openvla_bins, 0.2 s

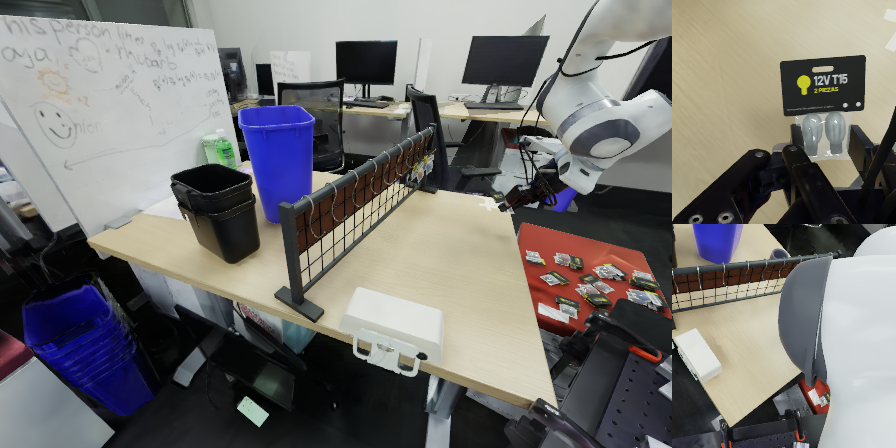R 488 -48 760, -30 49 82, 92 -6 38, 38. Camera 460, -1 -84 -54

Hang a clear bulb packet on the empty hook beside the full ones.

45 76 123 154 79 93 74
